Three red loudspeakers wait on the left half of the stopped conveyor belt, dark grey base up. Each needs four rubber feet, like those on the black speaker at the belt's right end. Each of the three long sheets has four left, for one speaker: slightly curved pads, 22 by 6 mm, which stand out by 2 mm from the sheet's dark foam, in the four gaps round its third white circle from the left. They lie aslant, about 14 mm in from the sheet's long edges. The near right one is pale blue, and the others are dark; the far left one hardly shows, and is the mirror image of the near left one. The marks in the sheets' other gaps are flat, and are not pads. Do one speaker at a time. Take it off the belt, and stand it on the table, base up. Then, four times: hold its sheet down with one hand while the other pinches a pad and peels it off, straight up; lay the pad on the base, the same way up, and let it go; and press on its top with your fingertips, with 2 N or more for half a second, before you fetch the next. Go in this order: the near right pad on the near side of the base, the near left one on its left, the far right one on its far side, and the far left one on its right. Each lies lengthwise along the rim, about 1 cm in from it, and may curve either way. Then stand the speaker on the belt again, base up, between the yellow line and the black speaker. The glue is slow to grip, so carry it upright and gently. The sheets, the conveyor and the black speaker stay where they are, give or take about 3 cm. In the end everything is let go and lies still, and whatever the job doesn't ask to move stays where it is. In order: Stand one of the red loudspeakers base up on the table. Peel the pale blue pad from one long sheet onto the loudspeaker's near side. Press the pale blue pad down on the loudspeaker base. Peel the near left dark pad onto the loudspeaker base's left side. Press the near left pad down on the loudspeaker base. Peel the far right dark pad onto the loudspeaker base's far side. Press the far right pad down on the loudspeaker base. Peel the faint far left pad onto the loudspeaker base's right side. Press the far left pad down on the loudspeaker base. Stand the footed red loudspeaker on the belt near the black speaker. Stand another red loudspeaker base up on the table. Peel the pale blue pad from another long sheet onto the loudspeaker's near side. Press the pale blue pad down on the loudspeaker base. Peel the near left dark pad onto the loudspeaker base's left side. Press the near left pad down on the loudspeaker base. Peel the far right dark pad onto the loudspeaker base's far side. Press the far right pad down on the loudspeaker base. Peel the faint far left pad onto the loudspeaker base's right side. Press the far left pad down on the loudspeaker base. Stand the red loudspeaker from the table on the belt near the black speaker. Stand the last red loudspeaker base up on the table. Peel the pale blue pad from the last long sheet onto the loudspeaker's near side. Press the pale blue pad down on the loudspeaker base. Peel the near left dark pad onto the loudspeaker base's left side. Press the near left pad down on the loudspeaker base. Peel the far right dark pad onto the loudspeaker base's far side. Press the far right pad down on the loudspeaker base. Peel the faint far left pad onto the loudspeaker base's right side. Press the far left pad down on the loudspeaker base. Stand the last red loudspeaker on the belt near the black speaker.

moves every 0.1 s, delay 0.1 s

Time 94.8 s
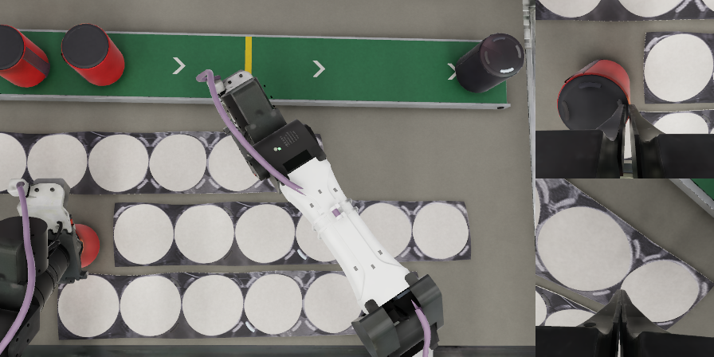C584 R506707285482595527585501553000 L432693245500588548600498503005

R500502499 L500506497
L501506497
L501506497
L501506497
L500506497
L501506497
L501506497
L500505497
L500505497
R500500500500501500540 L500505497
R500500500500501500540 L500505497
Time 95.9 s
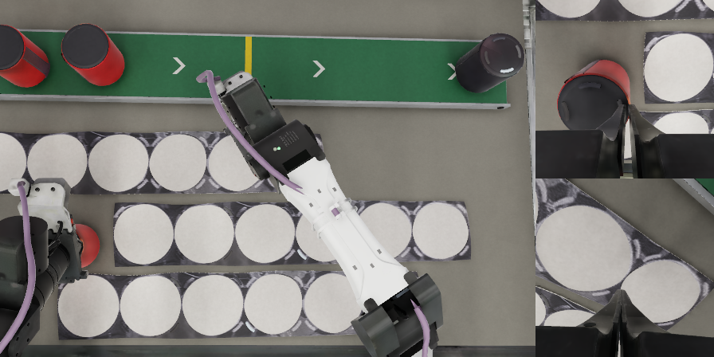C584 R506708285482595527585501553004 L432693245500588548600498503005

R500500500500501500540 L500505497
R500500500500500501540 L500505497
R500500500500500501540 L500505497
R500500500500500501535 L500505497
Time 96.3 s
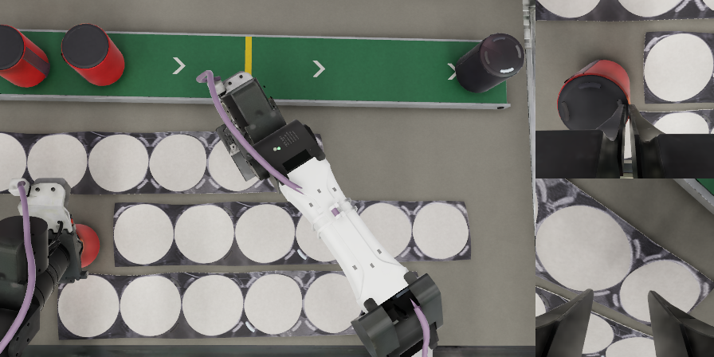C584 R506708284482595526585501553066 L432693245500588548600499502005

R499497501501500501514 L500505497
R499497501501500501508 L500505497
R499497501 L500505497
R499497500 L500505497
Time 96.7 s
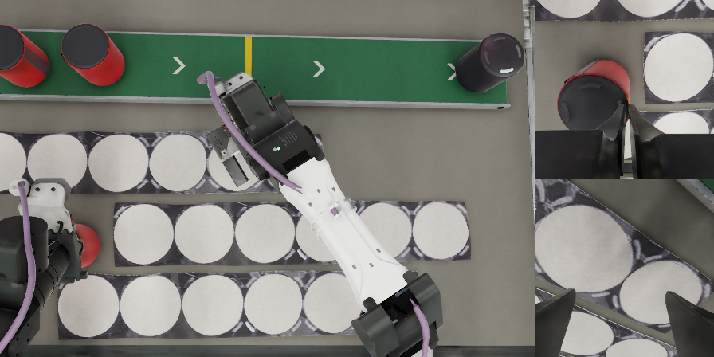C584 R506709284482595526585501553090 L432693245500588548600499502005

R499496500 L500505497
R499496500 L500505497
R500496501 L500505497
R495487498502500501500 L500493498504500499500
R491479495504499503500 L500479498510500498500
R480471489507498504500 L500473498513500498500
R471464483509498506500 L500468498515500498500
R464461482511497507500 L500473499512500498500
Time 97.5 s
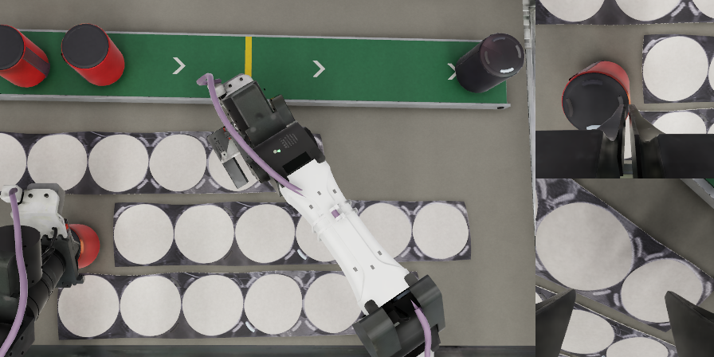C584 R505707283481594527584501554090 L432689245501584554600497502005

R459463480512497508500 L496481502507500499500
R460468482512499507500 L492485506504500499500
R462472482511500507500 L489484510503500500500
R471477489510501506500 L490483510503500500500
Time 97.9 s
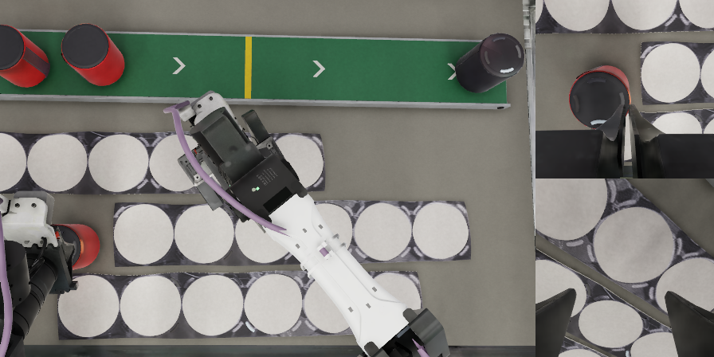C584 R493700275474591533581502559090 L431685245502581558600496502005

R471478488510501506500 L486483517504501500500
R469476487511501507500 L480485522504502500500
R463474484512501507500 L473486528504502500500
R469475487510501507500 L480486525505503500500
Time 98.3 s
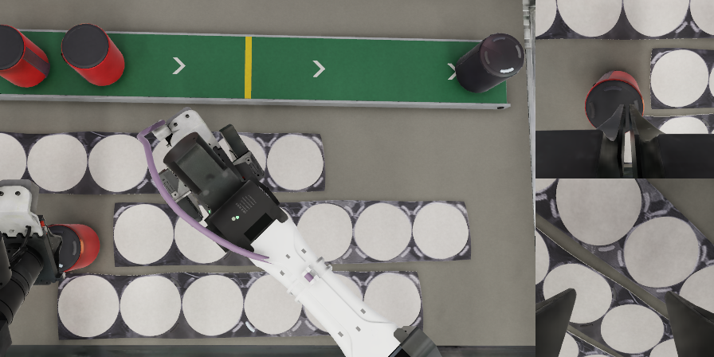C584 R484697270469587538580502560090 L425684248501582557600497503005

R467475487511501508500 L480484529507505500500
R468476487511501508500 L478484533508505500500
R464476485512501508500 L470485540509504500500
R469476488510501507500 L477485534509504500500
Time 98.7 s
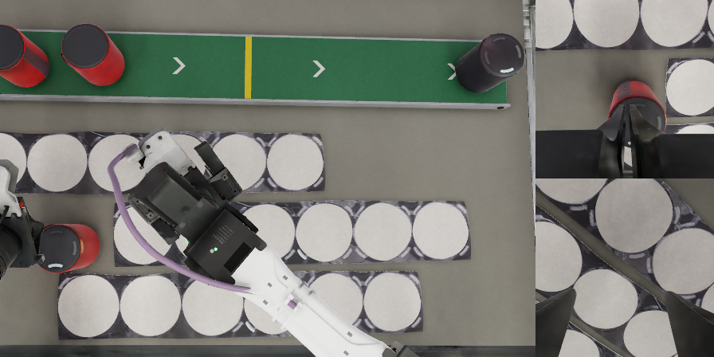C584 R474694264464583542578501563090 L418685254502583555600496502005

R467476486510501508500 L477485534509505500500
R467477487511501509500 L476484536509505501500
R462475485512502510500 L469485541509505501500
R469478487510501508500 L476486534509504501500
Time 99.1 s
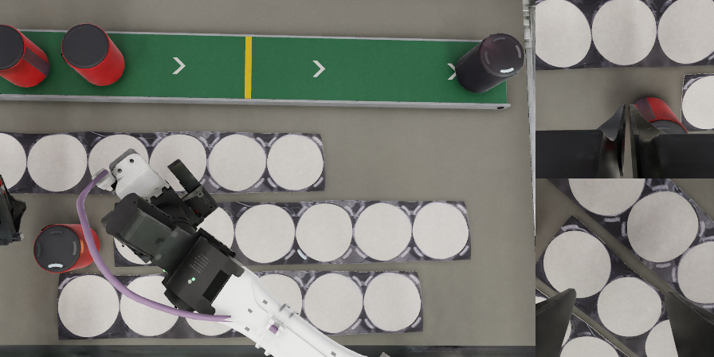C584 R465692258459579547576501565090 L410686262503583556600496500005

R466478485510501509500 L479486530508504501500
R465480487510501509500 L480485529509505501500
R461480486511502510500 L475484533509504502500
R467483489510502509500 L479486527508503501500
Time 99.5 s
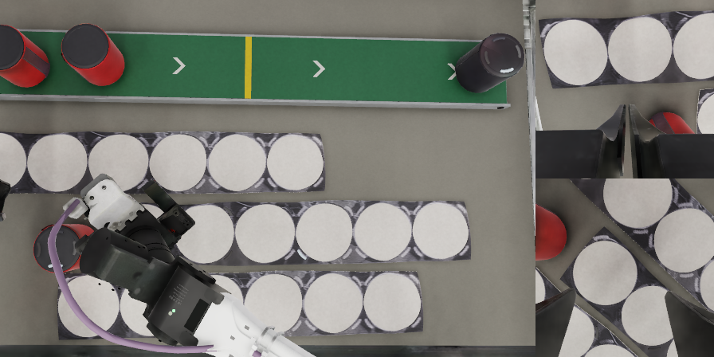C584 R455689252454573550574501567090 L403687269505582557600496498005

R463487487510501509500 L483486523508503502500
R461490488510502509500 L486485522508504501500
R457494487510502509500 L484484524508504502500
R463495489508502508500 L485484521508503501500
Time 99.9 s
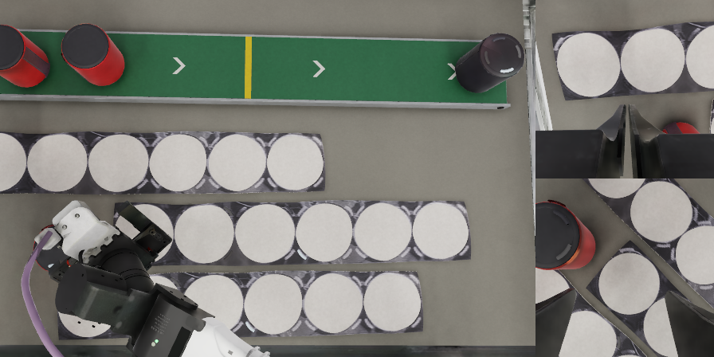C584 R446687246448566554572500569090 L398688274505582557600496496005

R466497489508501509500 L490485516507502501500
R470496493509502510500 L495484511507502501500
R471495495509502510500 L497483510507501501500
R474501493508502508500 L497483510507501501500
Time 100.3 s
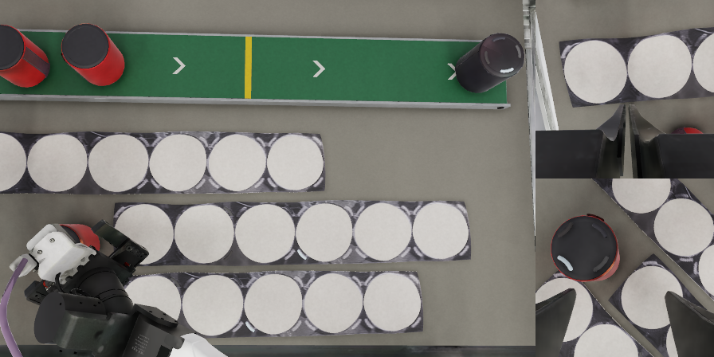C584 R437686241442559557571501571090 L396689276506582558600497494005

R480506494506501505500 L496483510507501501500
R485510496506501504500 L497484509506501501500
R489511498506501504500 L497487507505500501500
R490512499507501505500 L499492503503500500500
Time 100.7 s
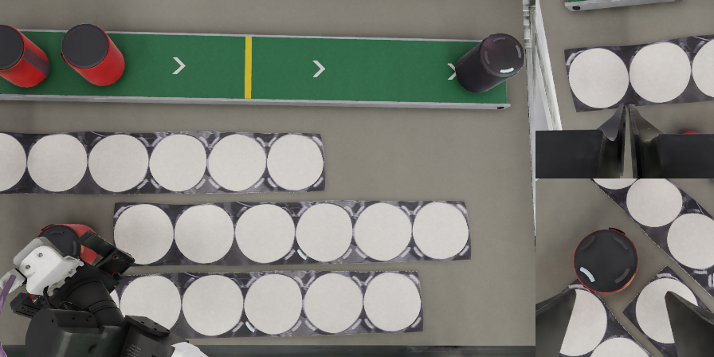C584 R432687239439553558570502571090 L395686278506579561600497493005

R490510498507500505500 L500496500
R488507497507500505500 L500497499
R488504497507500505500 L500497498
R489502498507500505500 L500497499
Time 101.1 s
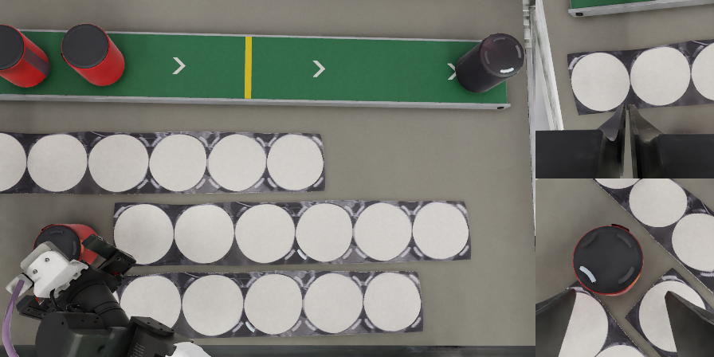C584 R431690238437549560569502572090 L395685279506578562600497493005

R492504499506500503500 L500498499
R494505500505501501500 L500498499
R495503500504501501500
R496504500503501500500
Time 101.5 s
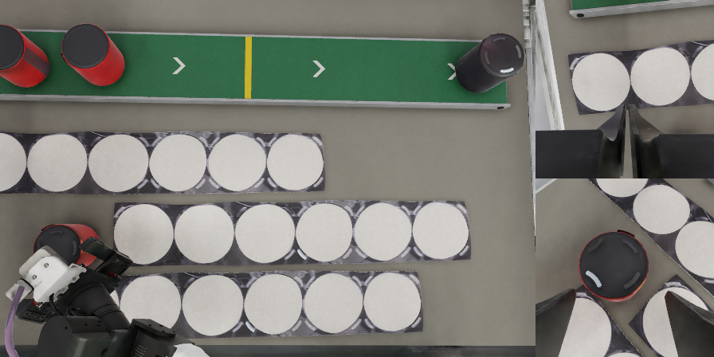C584 R429690238435546560569503573090 L395684279506578563600498493005

R496505499503501500500
R497505499503501499500
R497505499
R498503499
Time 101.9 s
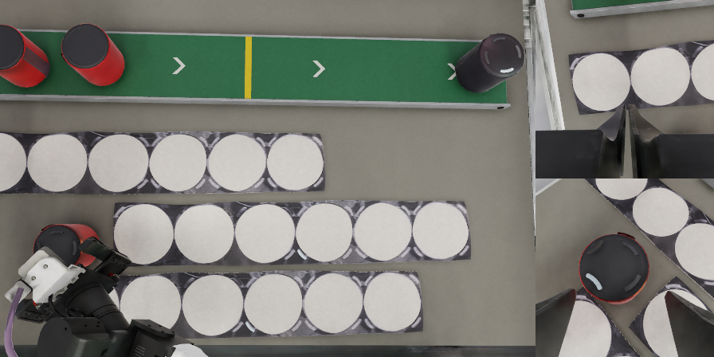C584 R428691238435545561569502572090 L395684279506578563600498493005

hold
R500497502
R500496502
R500497501
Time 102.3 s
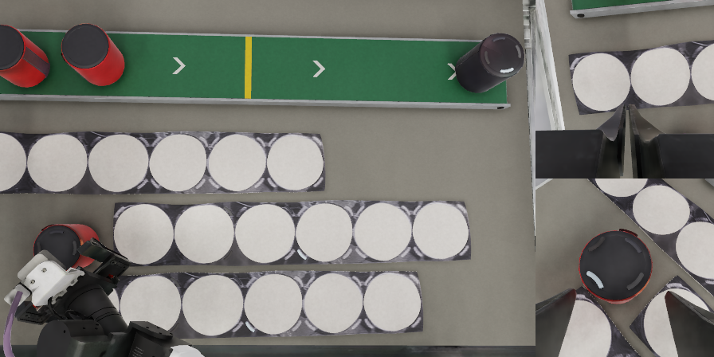C584 R428692238435544562569500572090 L395684279506578563600498493005

R500497501
R500498501
R500498501
R500498501
R500498501
R500498501
R500498501
R500498501
R500498500
R500498501
R500498500
R500498500
R500498500
R495503502
R489508503
R484514508
R483523511
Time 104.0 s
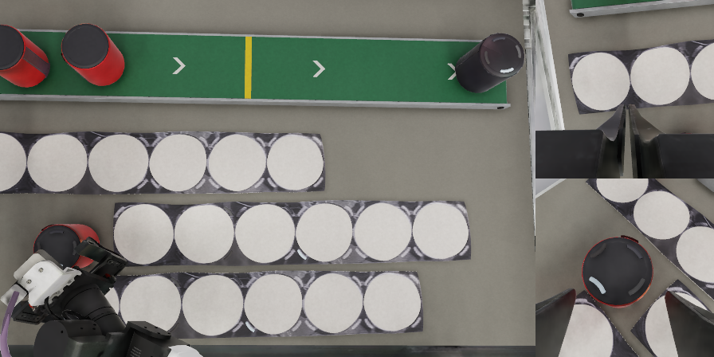C584 R426690238435543563569501572090 L395684279506578562600498493005

R486529512
R491524508
R493519507
R494514506
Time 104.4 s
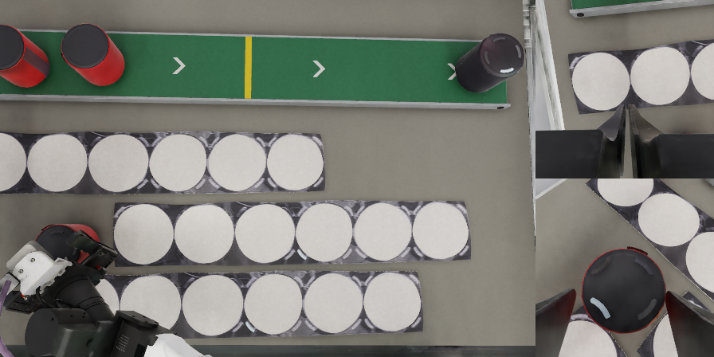C584 R422696241435543563570501572090 L395684279506578562600498493005

R493514505
R494518505499498497500
R496521504499498497500
R496521504499498496500
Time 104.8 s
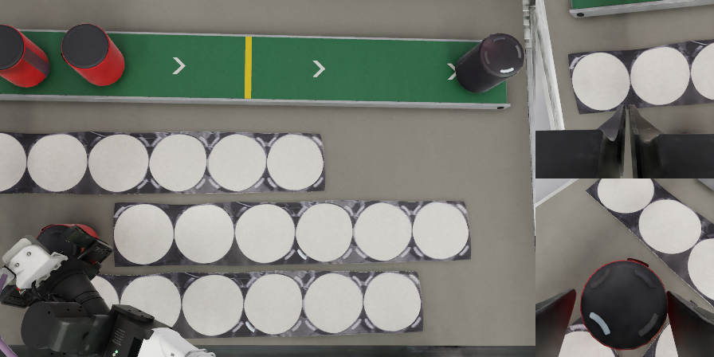C584 R419696243434541563570502571090 L395684279506578562600498493005

R496520504499499496500
R496516503499499497500
R499514501499499497500
R501514499499498496500
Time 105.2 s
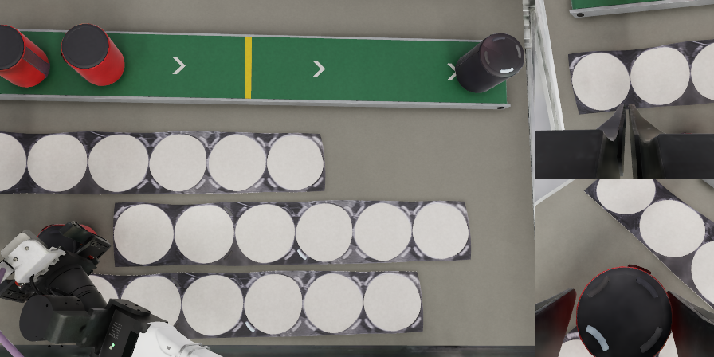C584 R418698244434541563570502571090 L395684279506578562600498493005

R502513499499499496500
R502513499499499496500
R502513499499499497500
R501512500499499497500
R501509500
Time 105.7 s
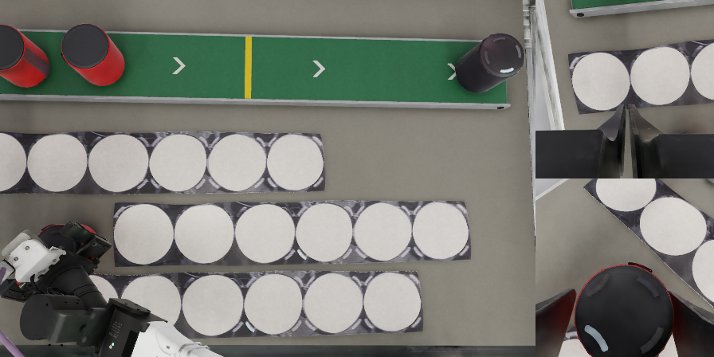C584 R418700244435542563570501572090 L395684279506578562600498493005

R501506500
hold
R499497500
R499497500
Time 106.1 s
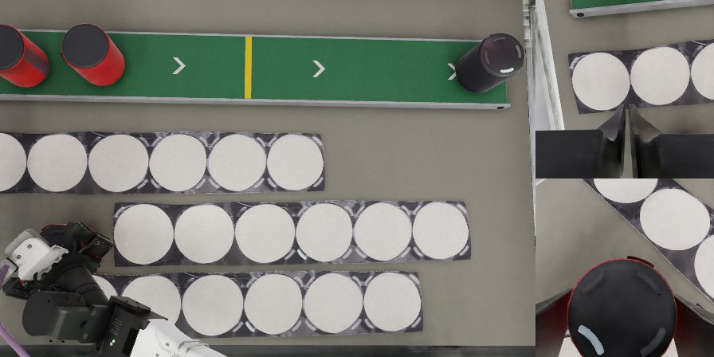C584 R418702244435544562569500572090 L395684279506578562600498493005

R499497500
R499497500
R499497500
R499497500
R500498500
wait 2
R501499500500500500470 L500500500500500500540
R501499501500500500470 L500501500500500500540
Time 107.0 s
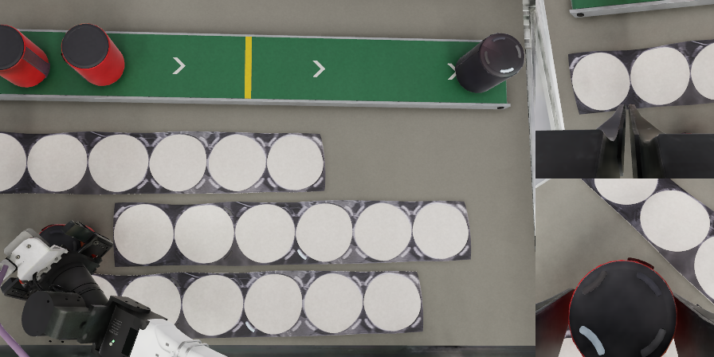C584 R418702244435544562569500572086 L395684279506578562600498493010

R501499501500500500478 L500501500500500500540
R501499500499500501481 L500500500500500500540
R500491500499500501481 L500501500500500500540
R500483499499500501481 L500501500500500500528
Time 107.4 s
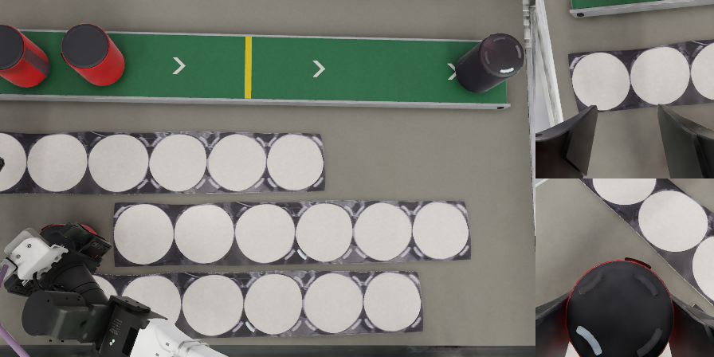C584 R418702245435544562569500572080 L395684279506578562600498493073

R502468500 L500501500500500500508
R503454501
R503452503
R510444508501503505490
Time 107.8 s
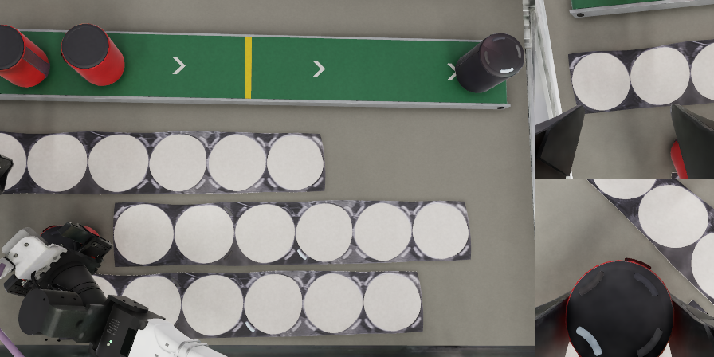C584 R419702244437549561569498573080 L395684279506578562600498493090

R518436515503505507490
R525427520503506509490
R520428518504505510490
R523429520504506511490 L503496503
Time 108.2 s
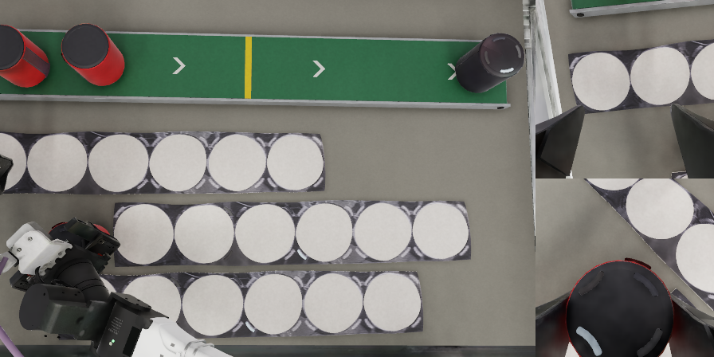C584 R425698246441552561570496571080 L395684279506578562600498493090

R526437520504505511490 L506492506502500500500
R534447521504506508490 L508489509
R535448522504505509490 L516488516504500500500
R534444525505505511490 L522488523505499500500
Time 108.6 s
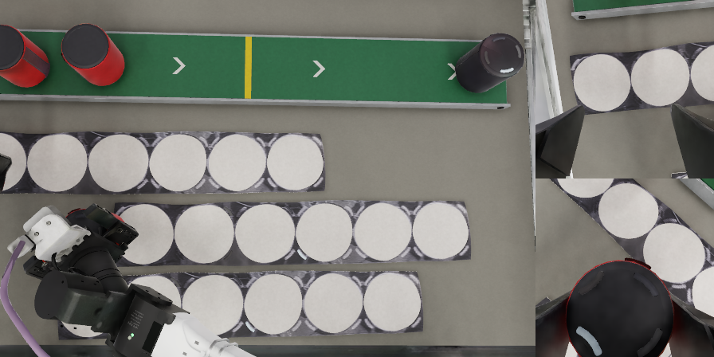C584 R435691252444553564573496568080 L395683280506577563600498493090

R534442527506505512490 L528491527506499500500
R534441527506505512490 L529493532507498500500
R533442526507505512490 L528496536507497500500
R532445524507504512490 L527499539508497500500
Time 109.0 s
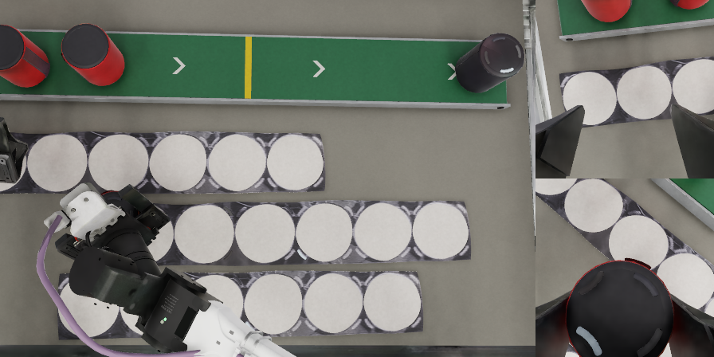C584 R448686259448554566577497564080 L404680286508574567600498491090

R533449524507504511490 L529501541508497500500
R533451524507504511490 L529501541508496500500
R533452525507504510490 L529499542509496500500
R534453525508504510490 L529498542510496499500
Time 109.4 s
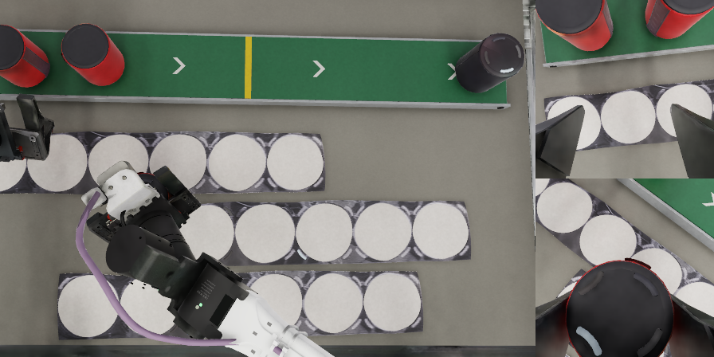C584 R460682266451553569580497560080 L413681295508570571600498490090

R535454525508504510490 L528499541510496499500
R535456524508503510490 L528499541510496500500
R535457524508503510490 L526499538510496500500
R534457525508503510490 L524499535510496500500
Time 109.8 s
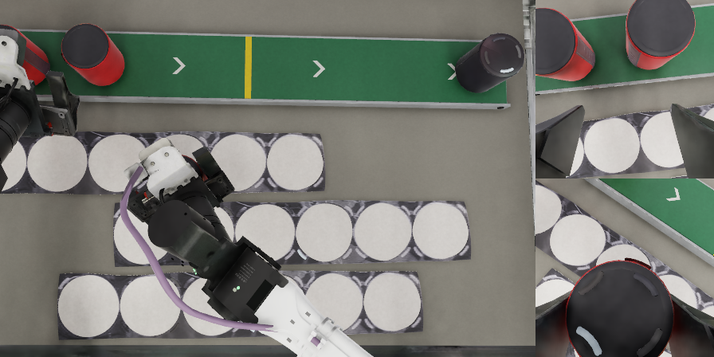C584 R473680273454553571583498555080 L423681305509564576599497490090

R533458524509503509490 L522499532510496499500
R533459524509503509490 L518498530511496499500
R534460524509503508490 L517498528511497499500
R534461523509503508490 L516497525511497500500
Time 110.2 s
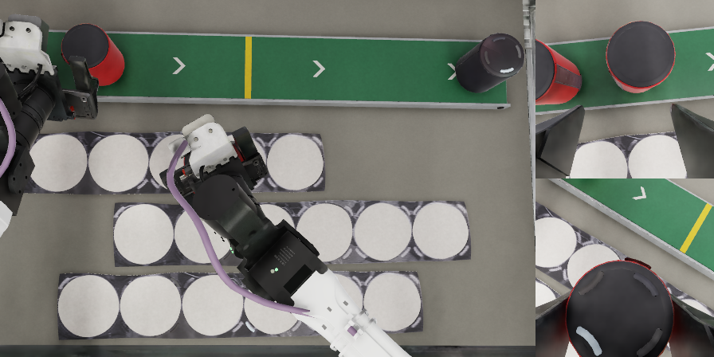C584 R486678280457553573586499551080 L429682312509559580600497491090

R535461524509503508490 L512498519509497500500
R535463523509503508490 L509500514506497500500
R534463523509502507490 L505502509503497500500
R534465523510502507490 L503505506
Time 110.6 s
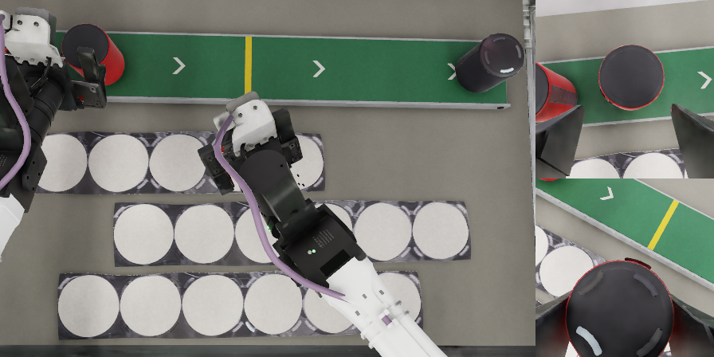C584 R499676287461553575589499546080 L431680317508553585600498491090

R535465524510502506490 L504506505
R534466523510502506490 L504506505
R534466524510502506490 L504506504
R534466523510502506490 L503502503
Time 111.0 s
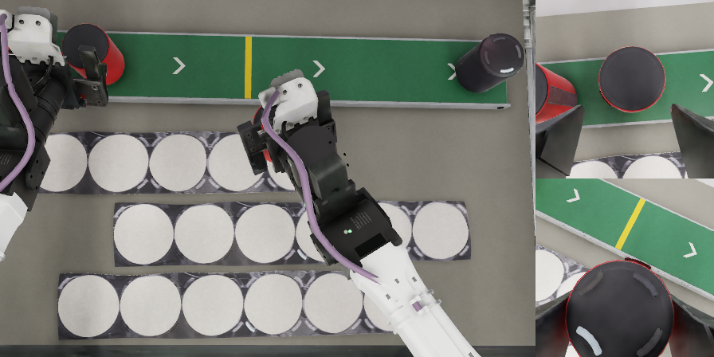C584 R512676294465553577591500541080 L432682317507553585600498493090

R534466523510501506490 L501498502
R534466523511501505490 L500496501
R534466524511501505490 L500497501
R533466525511501505490 L500498501
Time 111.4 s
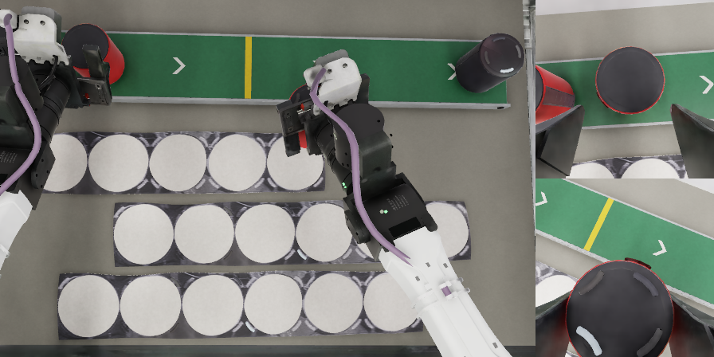C584 R525676300468553578593501537080 L432682318506552585600498494090

R532467526511501504490 L500498500
R532468528512501504490 L500498500
R531469530512501504490 L500498500
R531473532511501503490 L500498500
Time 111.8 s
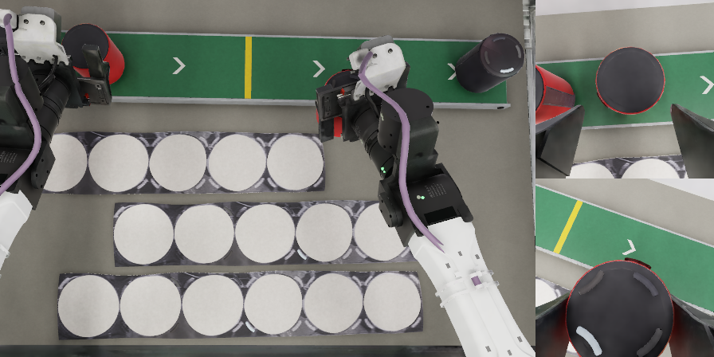C584 R539675305472553580595502532080 L432682318506552585600498494090

R531477533511501503490
R531479533510501502490
R532481532510501502490
R532480534511501502490
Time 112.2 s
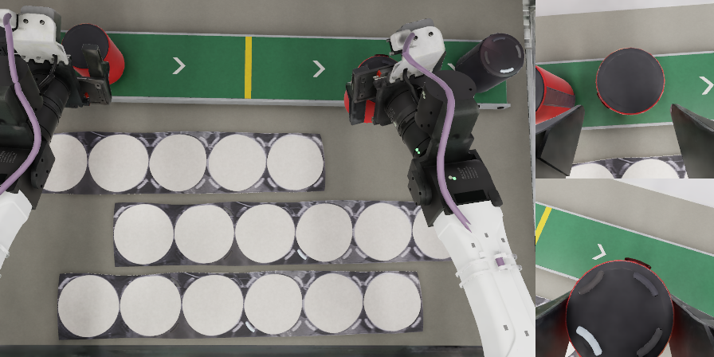C584 R551677312475552582596502528080 L432682318506552585600498494090

R532480533511501502490
R532483533511501501490
R532484533511501501490
R531485533512501501490
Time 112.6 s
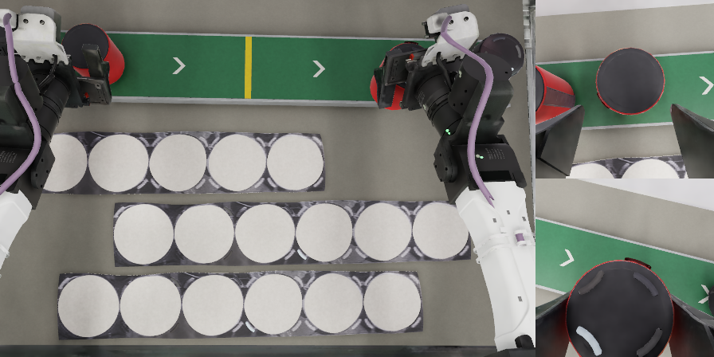C584 R564680318479553582597503523080 L432682318506552585600498494090

R527488531512501501490
R521489528512501501490
R515488525512500500490
R510484524512499500490
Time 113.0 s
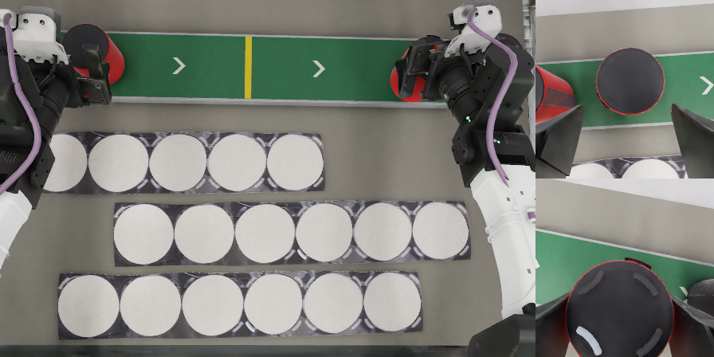C584 R574686323483553583598504518080 L432682318506552585600498494090

R506478522513499500490
R503476520513499500490
R501476518513499500490
R500479517513499500490
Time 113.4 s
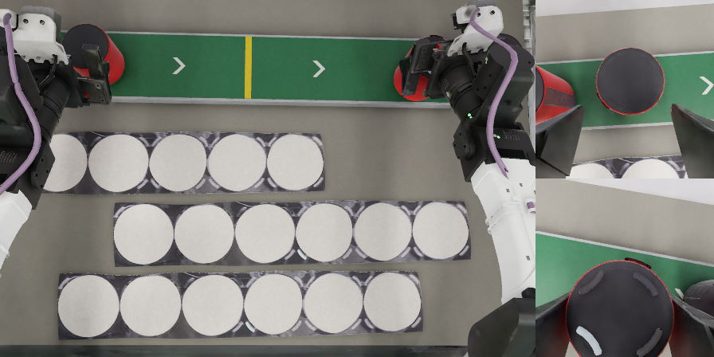C584 R576689325483553583598503517080 L432682318506552585600498494090

R500483515512499500490
R500487514511499500490
R500491512509499500490
R500493510508500500490
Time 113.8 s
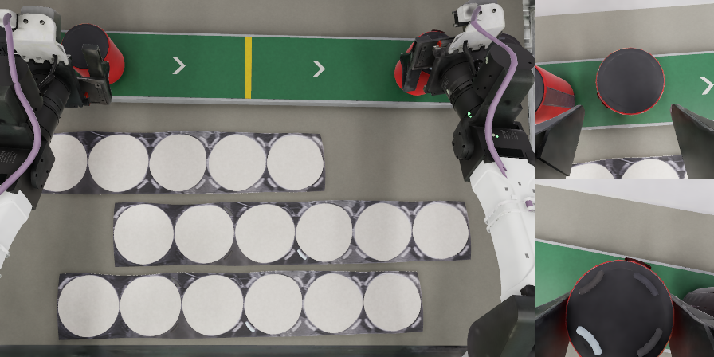C584 R577689327484550585598503517080 L432682318506552585600498494090

R500493509508500500490
R500490508508500500490
R500487509508500500490
R500485509508500500490
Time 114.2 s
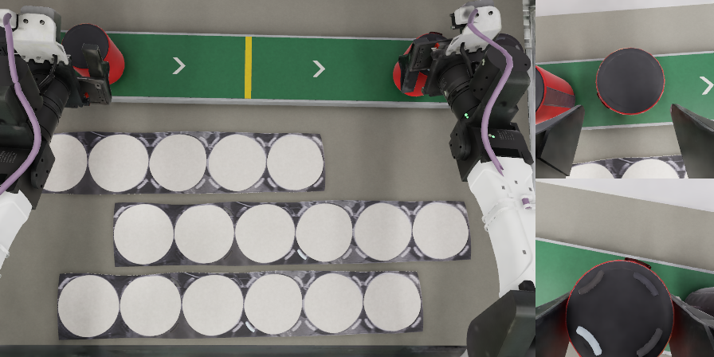C584 R577691327484550585598503517080 L432682318506552585600498494090

R500485509508500500490
R500485509508500500490
R500486509508500500490
R500488507506500500490
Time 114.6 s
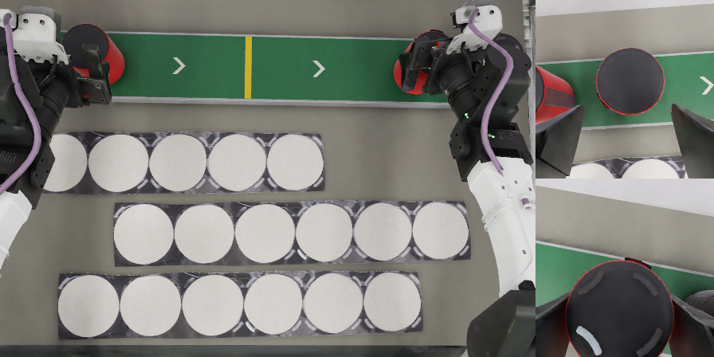C584 R577690328484548586598502517080 L432682318506552585600498494090

R500491505505500500490
R499494502
R499496501
R499498499
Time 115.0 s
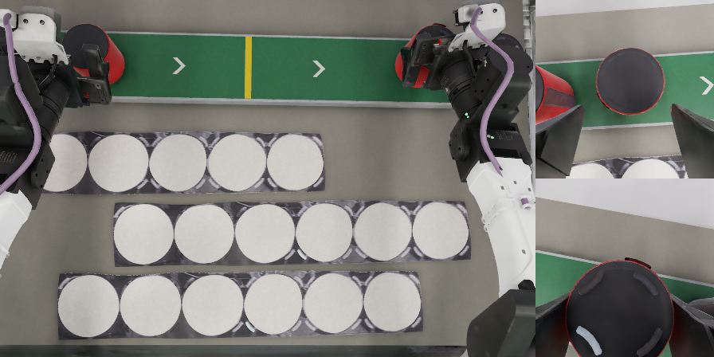C584 R577688329484544588598501518080 L432682318506552585600498494090

R499497499
R499497499
R499497499
R500498499
R500497499
R500498499
R500497500
R500497500
R500497500
R500497500
R500497500
R500497500
R500497500
R500502501
R500506502502499500490
R500511502
R500514501
R500514501500500500490
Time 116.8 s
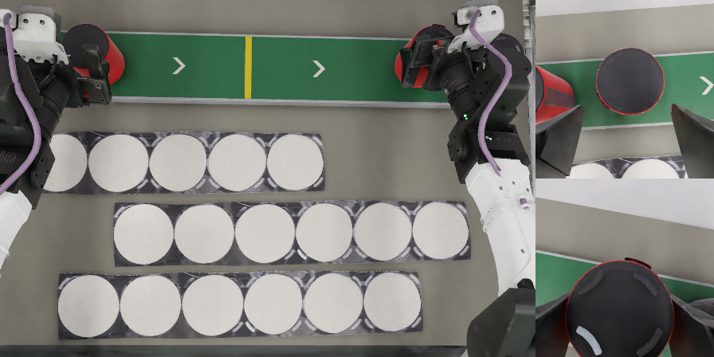C584 R577688329484543589598501518080 L432682318506552585600498494090

R500515502
R500515502
R500516502
R500519501
